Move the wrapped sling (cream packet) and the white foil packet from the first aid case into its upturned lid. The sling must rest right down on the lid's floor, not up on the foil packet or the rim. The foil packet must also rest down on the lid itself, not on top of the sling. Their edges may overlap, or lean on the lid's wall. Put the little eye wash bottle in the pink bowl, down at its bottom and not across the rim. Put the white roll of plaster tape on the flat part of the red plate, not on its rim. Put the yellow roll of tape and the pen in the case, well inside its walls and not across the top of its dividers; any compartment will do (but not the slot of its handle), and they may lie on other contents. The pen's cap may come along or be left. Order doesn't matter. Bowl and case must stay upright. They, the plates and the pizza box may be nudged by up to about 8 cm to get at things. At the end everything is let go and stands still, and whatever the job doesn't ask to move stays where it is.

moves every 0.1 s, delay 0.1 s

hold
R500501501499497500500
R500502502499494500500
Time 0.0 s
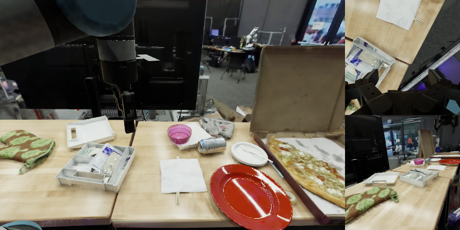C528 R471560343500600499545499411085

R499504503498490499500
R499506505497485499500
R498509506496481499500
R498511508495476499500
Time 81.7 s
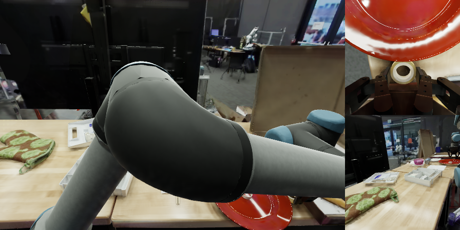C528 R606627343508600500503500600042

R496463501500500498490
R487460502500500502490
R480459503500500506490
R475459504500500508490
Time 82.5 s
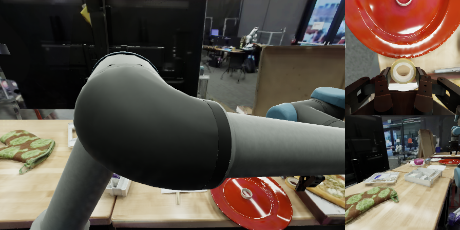C528 R601611344506600499504500600042

R497496502
R498498502
R499499502
hold
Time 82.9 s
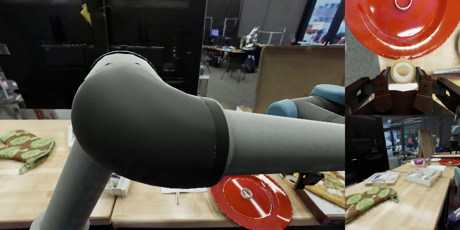C528 R600610344505600499504500600042

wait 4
R493500506
R473497524
R440494550501500500490
R399490577
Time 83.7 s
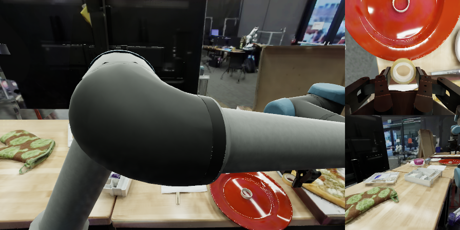C528 R597609348505600500504500600042

R410492567
R376491580501500502490
R403494558
R366494566
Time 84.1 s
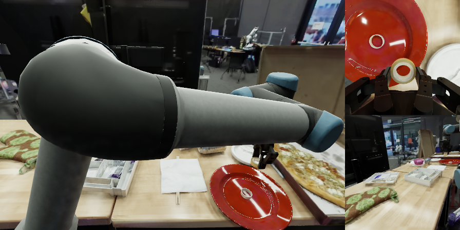C528 R572607366504600501504499600042

R394496548
R353497553500501502490
R384499537
R345501536
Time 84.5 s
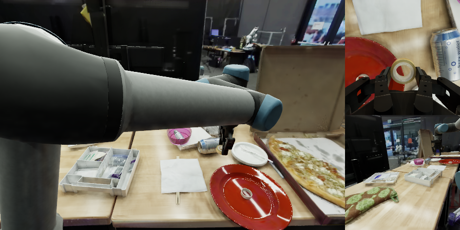C528 R546605378503600501504499600042

R380502523
R345505516500501502490
R381506508
R353509498
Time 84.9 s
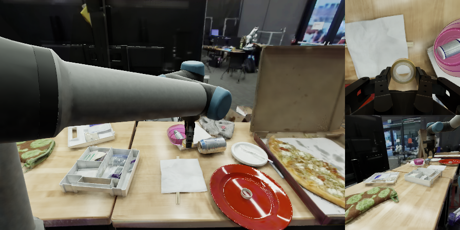C528 R509605385502600501505499600042

R388508494
R367512482
R400511483
R386514472499501501490
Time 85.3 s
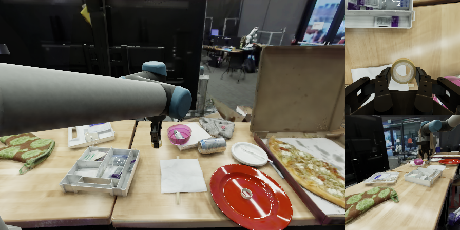C528 R483607384501600501505499600042

R386517464
R391517460
R411516463
R440512473
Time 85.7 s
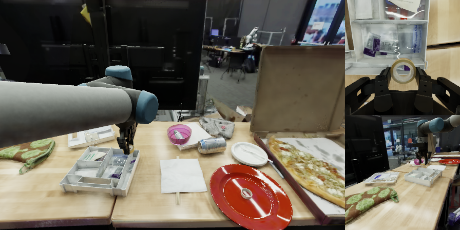C528 R453610376501600501506499600042

R465508482
R482505490
R492504495
R496503497
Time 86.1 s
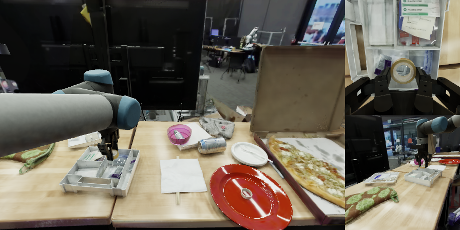C528 R445611372501600501506499600042

R498503498
R499502498
hold
hold
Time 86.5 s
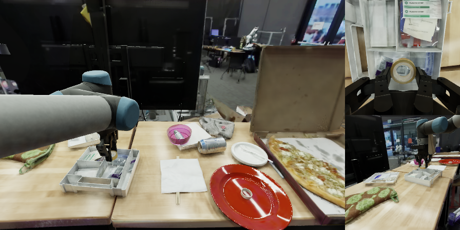C528 R444612371501600500506500600042

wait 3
R500505502
R500510502
R500514503500500501490
R499517503
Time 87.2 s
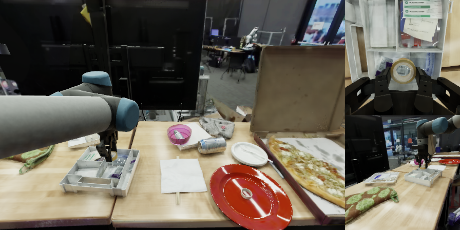C528 R444613371501600501506499600042

R499517503
R499517503
R499514502
R499513501
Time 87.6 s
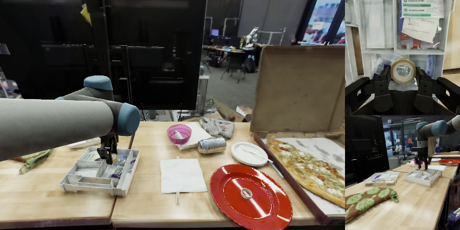C528 R444616372500600501506499600042

R499513501
R500512501
R500512500
R500511500
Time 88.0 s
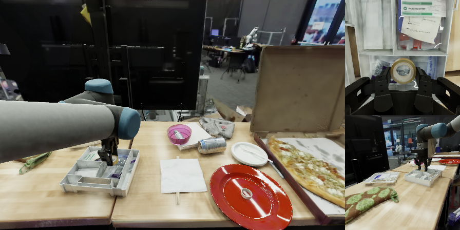C528 R444619372500600501506499600042

R500510500
R500510500
R500509500
R500508500
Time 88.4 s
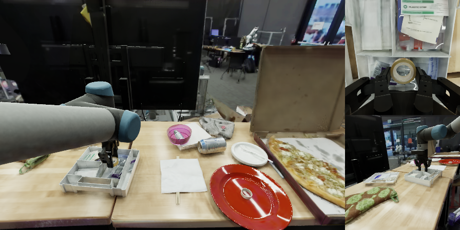C528 R444621372500600501506499600042

R500508500
R500507500
R500507500
R500506500
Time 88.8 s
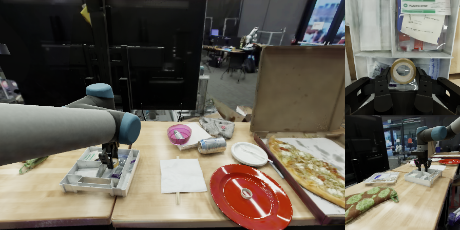C528 R444623372500600501506499600042

R500506500
R500506500
R500506500
R500506500
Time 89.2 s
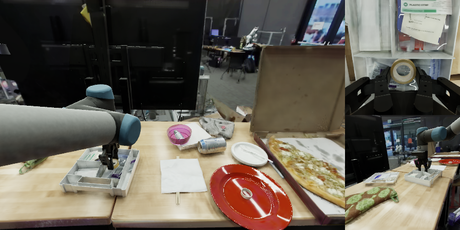C528 R444623372500600501506499600042

R500506500
R500506500
R500506500
R500506500
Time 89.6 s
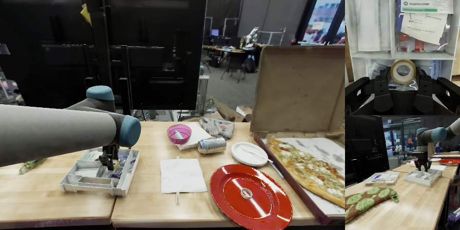C528 R444624372500600501506499600042

R500505500
R500504500
R500503500
R500502500
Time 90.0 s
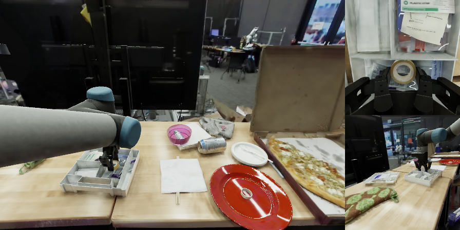C528 R444625372500600501506499600042

hold
hold
hold
hold
R500497501500499500514
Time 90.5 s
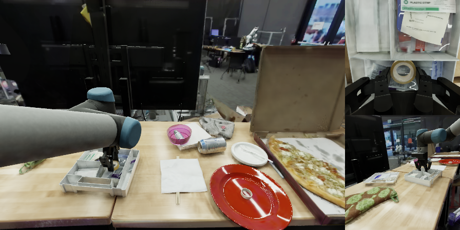C528 R444626372500600500506500600042

R500495501500499500508
R500482501500500500508
R500470501500500500508
R500454501500500500507
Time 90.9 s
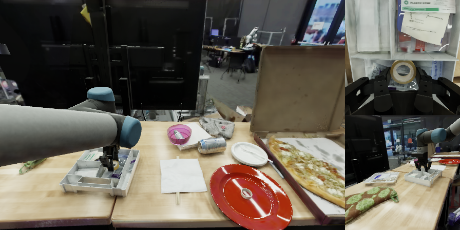C528 R444624372499600500506500600051

R500441500
R500450500
R500463500
R500477500
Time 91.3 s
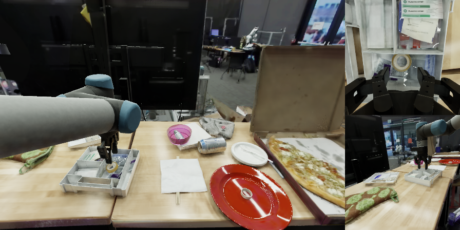C528 R444613372499600499506501600050

R500486500
R500491500
R500494500
R500496500
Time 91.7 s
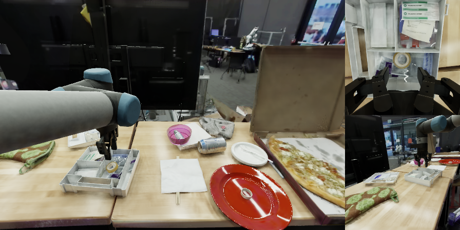C528 R444610372499600499506501600050

R500497501
hold
hold
hold
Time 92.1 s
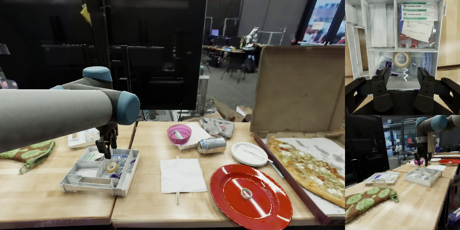C528 R444609372500600500506500600050

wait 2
R501501500
R503501502500498500500
R508500505500497500500
R514499509500494499500
R521497514501492499500
R529496518501490499500
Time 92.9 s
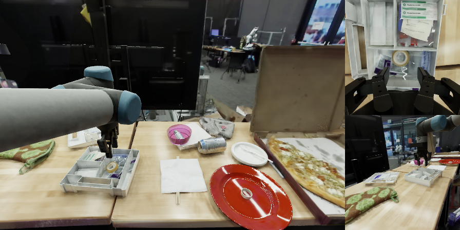C528 R445609373500600500503500600050

R536495521501487499500
R543495524501485498500
R550495526501483498500
R557495527501481497500
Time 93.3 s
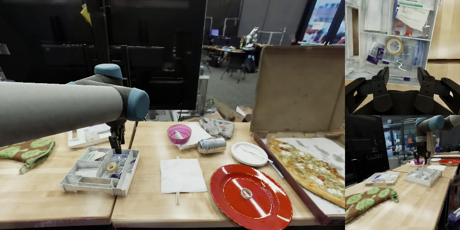C528 R454607379501600501491499600050

R564494528501479497500
R570494528501477497500
R576495528501476497500
R582496527500474496500
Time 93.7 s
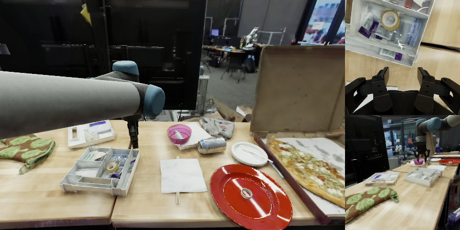C528 R467606385502600503476498597050

R588497525500473496500
R593498523500472495500
R598499519499472495500
R602500516499471495500
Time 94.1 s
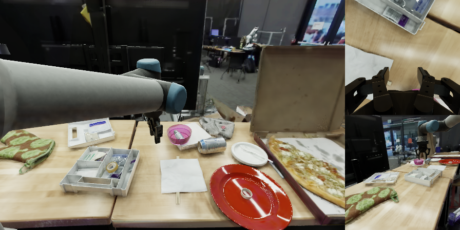C528 R487605391505600504454499589050

R605501511498471495500
R608502507498470495500
R610504502497470495500
R611505497497470494500
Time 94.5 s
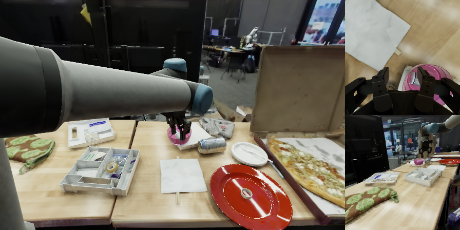C528 R514605395508600505432502573050

R611507492496470494500
R611508487496470494500
R609509482496471494500
R607511478495471495500
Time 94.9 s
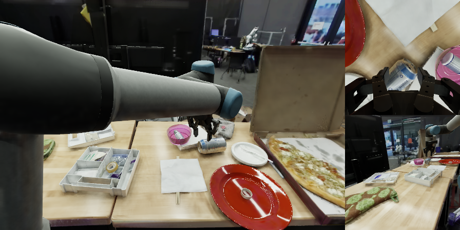C528 R537605394512599505417507556050

R605512474495472495500
R601513471494473495500
R597513468494474495500
R592513466494476496500
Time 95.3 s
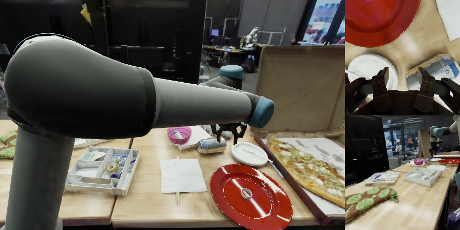C528 R562608389515599504407513534050

R586513464494477496500
R580513463494479497500
R573513464495480497500
R566513465495482497500
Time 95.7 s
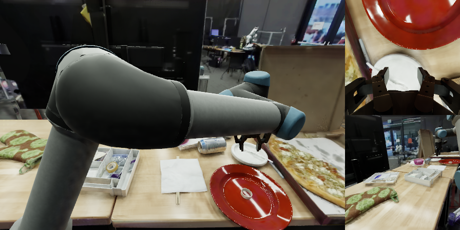C528 R585610380518598503402517513050

R558512467495484497500
R550511470496487498500
R542510474496489498500
R533509478497491499500
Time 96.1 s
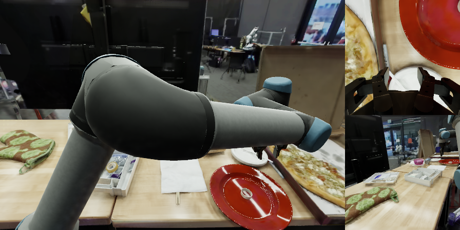C528 R599613373520598502402520499050

R524507484498494499500
R516506489498496500500
R510504493
R506504495
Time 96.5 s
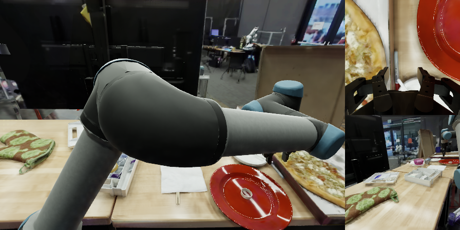C528 R604614370521598501402521494050

R503503496
R502503497
R502503497
R501503498
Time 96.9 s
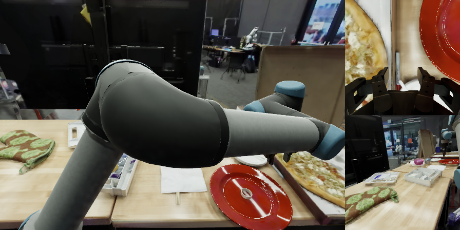C528 R605614370520598501402520493050

R501503498
R500502499
hold
hold
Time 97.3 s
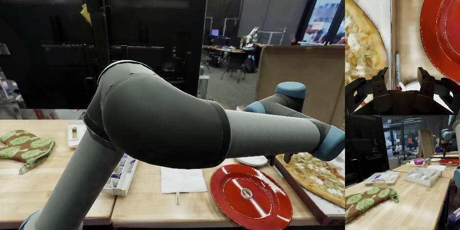C528 R605614369520598501402520493050

hold
R498506500501499500466
R496511500501498500466
R496512500501498500466
R496515500
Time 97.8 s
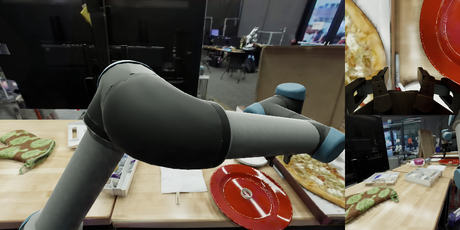C528 R604616369520598501402520492037

R497517501500499499479
R498519501500500499494
R498521501
R498521501
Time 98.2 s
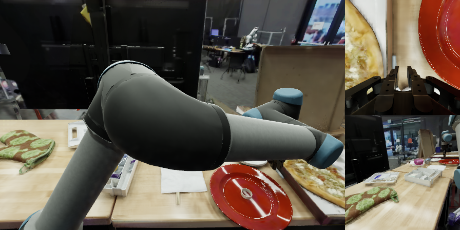C528 R604620369520598501402520492016

R499519501
R499517502
R502512502
R504508502
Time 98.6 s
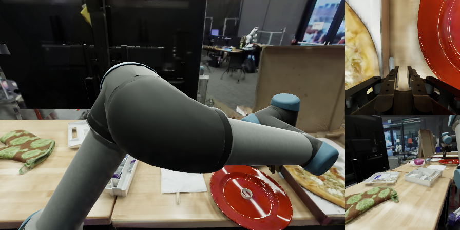C528 R604625369521598501402521492016

R507505502
R510502502
R509500502
R510499502
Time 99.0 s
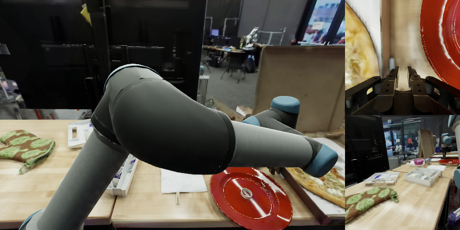C528 R606626369521598501402521492016

R510499502
R511499501
R511499501
R510499501
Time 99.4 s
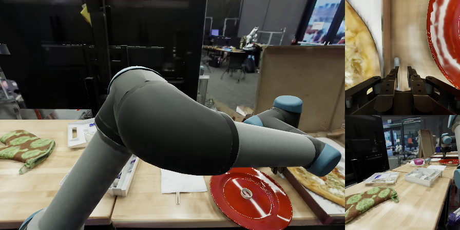C528 R608626370521598501403521492016

R509499501
R509500501
R508500500
R507500500
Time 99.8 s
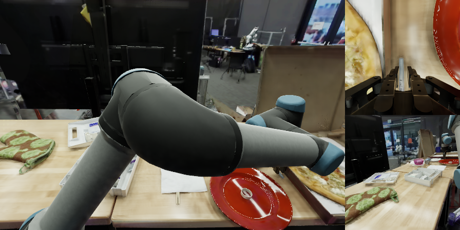C528 R610625370521598501403521492016

R507500500
R506500500
R506500500
R505500500
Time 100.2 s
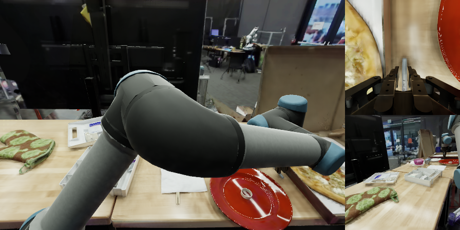C528 R611625370521598501403521492016

R505501500
R504501500
R502501500
R500501500
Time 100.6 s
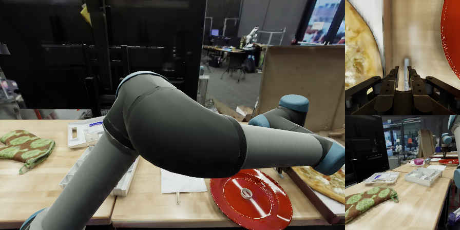C528 R612625370521598501403521492016

hold
R498501500
R497501500
R496501500
R496500500
R496499500
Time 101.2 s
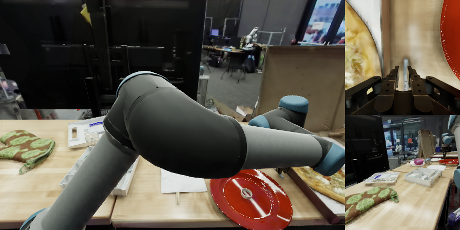C528 R612626370520598501402520492016

R497497501
R498496501
R499495501
R499494501
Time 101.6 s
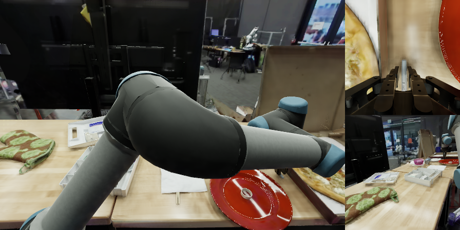C528 R611627369520598501402520492016

R499495501
R499496501
R500497501
hold
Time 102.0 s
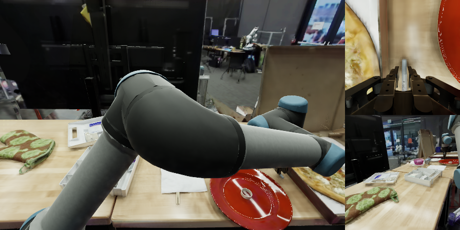C528 R611625369521598501402521492016

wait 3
R500502501
R500503500
R500504500
R500505500
R500506500
R499507500
R499508500
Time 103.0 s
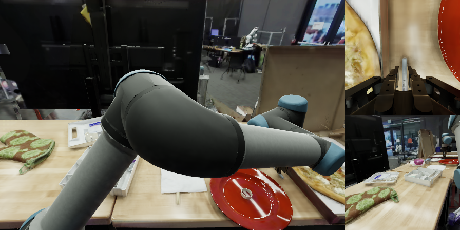C528 R611625370521598501403521492016

R499508499
R499509499
R499509499
R499510499
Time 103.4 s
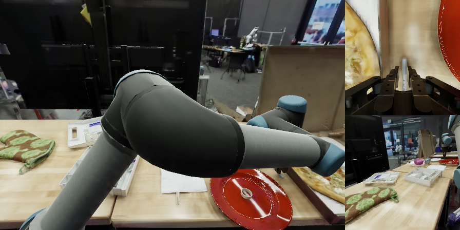C528 R611625370521598501403521492016

R500510499
R500510499
R500509499
R499509499
